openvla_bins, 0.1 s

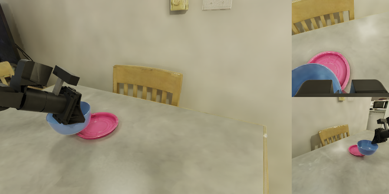R -214 76 586, 54 17 82, 73 38 -56, 4. Camera 423, -6 -89 -45

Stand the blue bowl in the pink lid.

131 127 131 128 128 128 0
